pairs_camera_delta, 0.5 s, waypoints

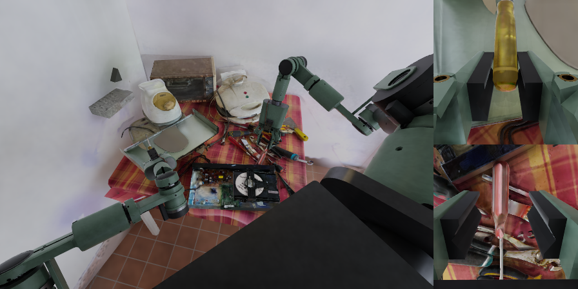R 211 -6 915, -10 79 60, -88 -35 31, 37. L -239 56 810, -36 -8 93, 84 -46 28, 17. Base. Head -32 48. Camera 804, 0 -67 -75

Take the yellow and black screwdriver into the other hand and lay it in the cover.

R: rotation rx=+0.1 ry=+0.0 rz=+0.0 grip=+1 | L: position x=+7 y=+17 z=+12 grip=+13 | base forward=+0 left=+0 turn_left=+0.0 | head pan=+0.2 tilt=+0.0
